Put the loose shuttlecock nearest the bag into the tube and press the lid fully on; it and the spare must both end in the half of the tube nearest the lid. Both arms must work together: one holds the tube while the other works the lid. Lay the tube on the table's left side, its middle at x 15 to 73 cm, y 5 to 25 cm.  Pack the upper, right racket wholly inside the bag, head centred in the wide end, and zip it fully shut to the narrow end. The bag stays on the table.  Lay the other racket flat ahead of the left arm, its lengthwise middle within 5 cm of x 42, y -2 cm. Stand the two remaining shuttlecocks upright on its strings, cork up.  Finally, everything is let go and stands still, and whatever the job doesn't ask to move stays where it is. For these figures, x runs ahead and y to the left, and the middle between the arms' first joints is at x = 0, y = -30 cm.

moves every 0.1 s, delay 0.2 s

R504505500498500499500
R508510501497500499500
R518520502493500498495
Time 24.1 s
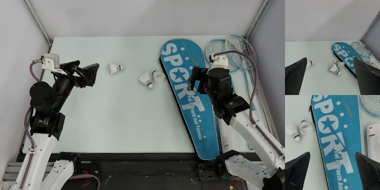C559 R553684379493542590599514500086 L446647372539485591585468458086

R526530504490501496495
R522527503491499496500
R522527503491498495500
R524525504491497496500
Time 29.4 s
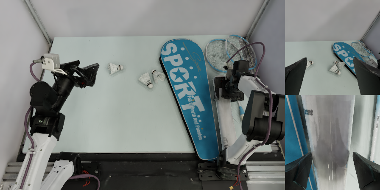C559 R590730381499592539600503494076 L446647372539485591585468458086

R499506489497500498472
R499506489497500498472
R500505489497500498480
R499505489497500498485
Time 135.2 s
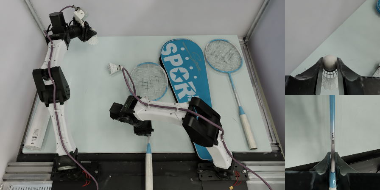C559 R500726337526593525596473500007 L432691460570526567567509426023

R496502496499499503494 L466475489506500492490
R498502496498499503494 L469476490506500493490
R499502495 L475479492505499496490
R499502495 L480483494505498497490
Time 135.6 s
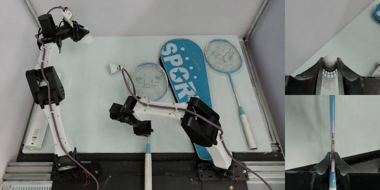C559 R499727337526593525596473500007 L424687458572517567568505426023

R499502495 L485485495504499498490
R499501495 L485488496504499499490
R499501495 L485490496503498499490
R499501495 L485493497503498499490
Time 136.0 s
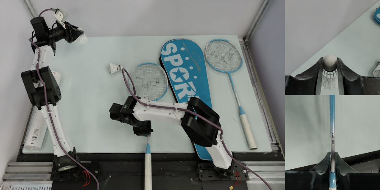C559 R499727337526593525596474500007 L418687457572513568568503427023

R499499496 L482496497502497499490
R498497498 L481497498502497499490
R498496499 L482498498502497500490
R498495500 L485499499
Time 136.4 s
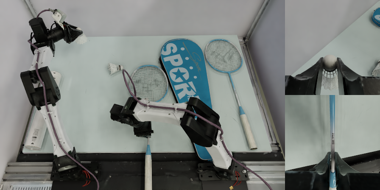C559 R500729336525594523597474500007 L417686456573510567567503426023

R499497500 L488501499
L490501499
L491501499
L490502500499497500490
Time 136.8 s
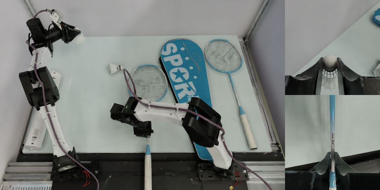C559 R499728336523594523597476500007 L415685456574509567567505426023

L490501500499497500490
L491500500499497500490
L493500500
L496501500
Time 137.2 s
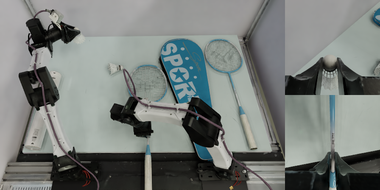C559 R499727336523594523597476501007 L414686456573509568567504426023

hold
hold
L500498501
L500497501
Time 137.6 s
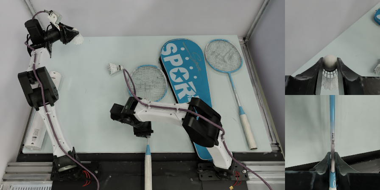C559 R499727336523594523597476501007 L412686455573509568568504427023

L501497500
L501497500
L501497500
L500496499
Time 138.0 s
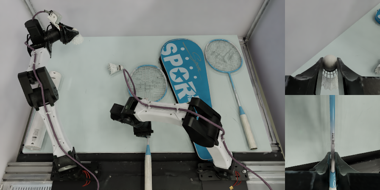C559 R499727336523594523597476501007 L412687456572509569569503428023

L500496499
R500502501 L500496500
R499504501 L501496500
R498509501 L501497500
R497514502499500500494
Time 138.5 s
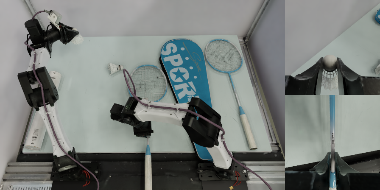C559 R499727336523594523597476501007 L412686456572509569569503428023

R497519502
R498524502498500500494
R503525501497500500494
R508525501496501499494
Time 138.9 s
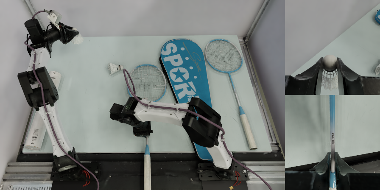C559 R498728336522595524597478501007 L412686456572509569569503428023

R512519501496501499494
R514514502497501500494
R517510503497501499494
R518506502497501500494
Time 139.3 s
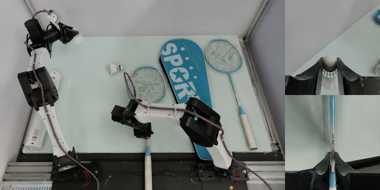C559 R499732336522595523597477502007 L412686456572509569569503428023

R516501502
R516499501497501501494
R515498500497501501494
R514497498497501501494
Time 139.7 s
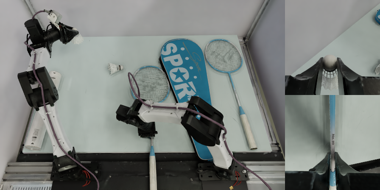C559 R503734337523595522597476502007 L412686456572509569569503428023

R514498497496501501494
R514498497496501502494
R511499498497501502494
R511500499497501501494
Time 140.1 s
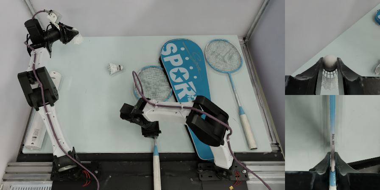C559 R507733337523595521597476502007 L412686456572509569569503428023

R510502499497501501494
R509503500
R511503499
R512503498
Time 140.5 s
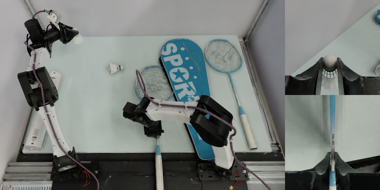C559 R510732337523595520597476503007 L412686456572509569569503428023

R510503498
R507503498
R504503499
R504503499
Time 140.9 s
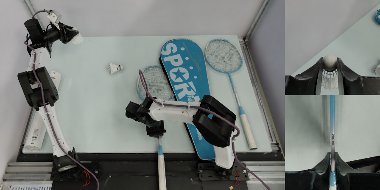C559 R512732337523595520597476503007 L412686456572509569569504428023

R504503499
R504503499
R504503498
R502502497
R501501497
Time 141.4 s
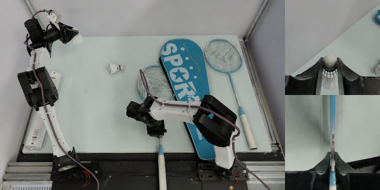C559 R513733337523595519597477502007 L412686456572509569569504428023

R500500497
R500500497
R500500497
R500500498
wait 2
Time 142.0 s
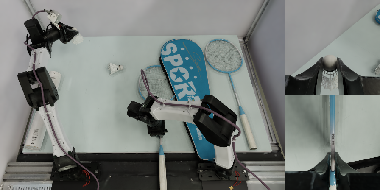C559 R513733337522596519597477502007 L412686456572509569569504428023

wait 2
R503501503500503499494
R505502507500505499494
R511503518501511499494
R517504528501516498494
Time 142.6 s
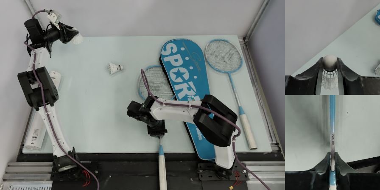C559 R513733337522596518597477502007 L412686456572509569569504428023

R522504536502518498494
R524504541502518497494
R516504531502512497494
R512504534502509497494
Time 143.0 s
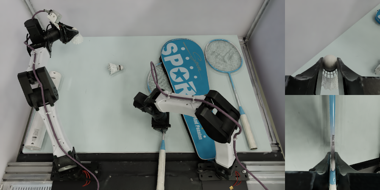C559 R518733344523596513597478488007 L412686456572509569569504428023

R511503537502506497494
R510502546502506497494
R511502551502506497494
R509502550502504496494
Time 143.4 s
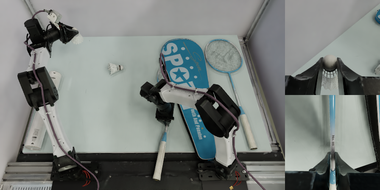C559 R522733353524597510595479477007 L412686456572509569569504428023

R506502546502501496494
R503502542502500495494
R503502541502499495494
R503502540502499495494
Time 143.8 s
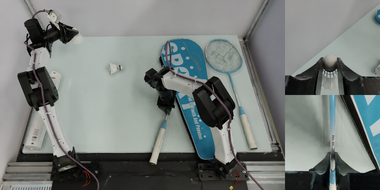C559 R524733367524597508593480470007 L412686456572509569569504428023

R504502539502499495494
R503502533502499495494
R503503528502499494494
R502503520502499494494
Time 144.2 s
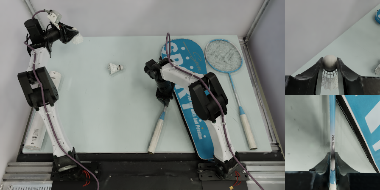C559 R523733378523597508593480469007 L412686456572509569569504428023

R502504516502498494494
R504504512502498494494
R505504510502499495494
R506504509502499495530
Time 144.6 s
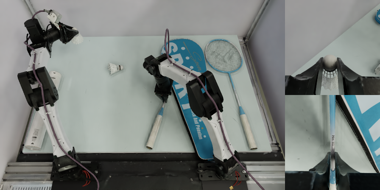C559 R521733382524597507593480469007 L412686456572509569569504428023

R506505509503499495530
R505505509503499495527
R505505510503499495500
R504505510503499495500
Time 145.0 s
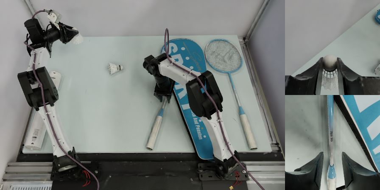C559 R522733382524597507593479469035 L412686456572509569569504428023

R504504508503499496500
R504502504502499497500
R502500502
hold
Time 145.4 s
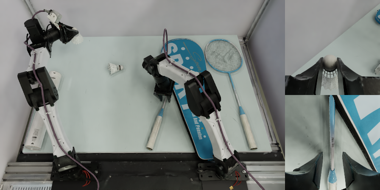C559 R522734384527596508592476470036 L412686456572509569569504428023

R496498501502500503500
R491496502504501506500
R484490500507501511500
R477483498510501517500
